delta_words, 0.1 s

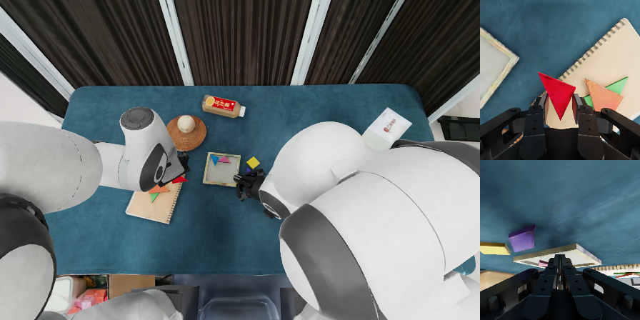R -11 839 304, -62 59 51, -64 0 -77, 1. L -221 793 304, 0 100 -1, -84 -1 -55, 29. Camera 867, -1 91 41, 100 1 0

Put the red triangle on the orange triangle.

R right 4 down 29 near 8 tipnear 1 tipright 2 close 1 L left 46 up 5 near 13 tipaway 1 ccw 3 close 29
